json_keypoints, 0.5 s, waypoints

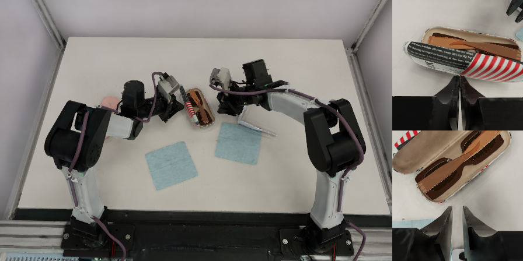R 407 -39 61, 24 75 -61, 96 -30 1, 12. L 418 89 54, 53 -78 -33, -83 -56 2, 0. Camera -176 17 938, 49 2 -87, 3 -100 -1
{"right": {"points": [378.1, -129.6, 134.4, 391.4, -34.6, 60.4, 422.4, -44.2, 60.8]}, "left": {"points": [354.4, 183.3, 93.6, 409.7, 83.6, 54.6, 426.2, 94.9, 54.3]}}

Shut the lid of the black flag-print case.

{"right": {"points": [424.7, -124.8, 109.1, 433.2, -29.4, 35.0, 464.1, -37.8, 34.7]}, "left": {"points": [354.5, 183.2, 93.6, 409.8, 83.6, 54.7, 426.3, 94.9, 54.4]}}
